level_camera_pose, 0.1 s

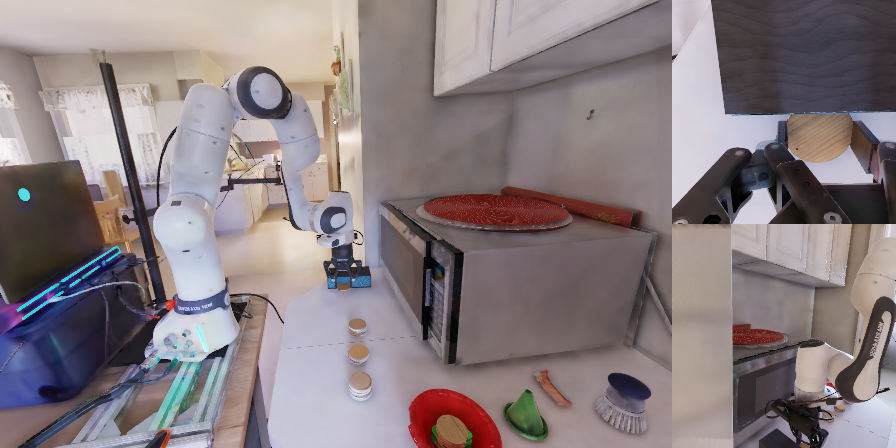R 4 492 892, 0 100 -2, 100 0 -3, 50. Camera 523, -1 28 96, 100 5 0
R501623473500600498600500497050

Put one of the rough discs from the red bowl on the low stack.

R493621477500600501600500498035
